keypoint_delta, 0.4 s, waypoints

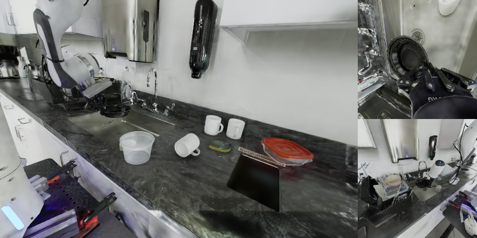R -400 298 786, 26 91 33, -46 42 -78, 12. Camera 336, 4 35 94, 100 -10 0

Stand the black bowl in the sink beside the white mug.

R516594503470506500485496517
